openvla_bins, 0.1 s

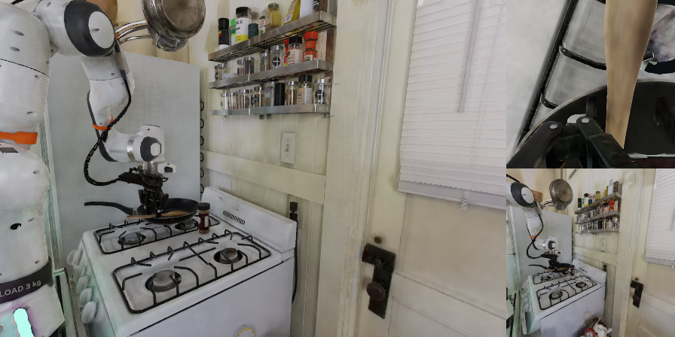R -395 182 983, -5 98 17, -89 -12 45, 51. Camera 464, 3 -98 -17

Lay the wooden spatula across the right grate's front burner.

128 128 128 128 128 128 147
